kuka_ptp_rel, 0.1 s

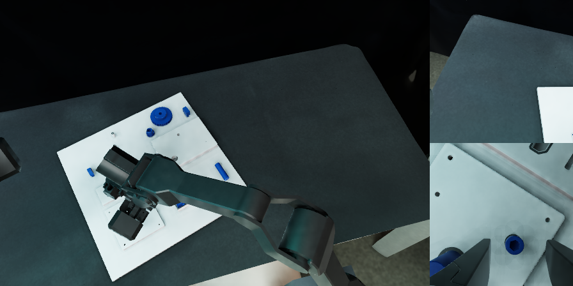R joints 50 119 91 -39 0 0, 313 120 64, 25 30 -92, 77 -64 0, 31. L joints 19 73 77 -42 1 0, 353 368 294, 75 24 -62, 31 -95 1, 86. Camera 20 -1 807, 47 -10 -88, -23 -97 -2

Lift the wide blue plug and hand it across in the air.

R: PTP_REL {A1 -1.46, A2 0.47, A3 -0.49, A4 2.77, A5 0.37, A6 0.01}
R: GRIP(30.6)
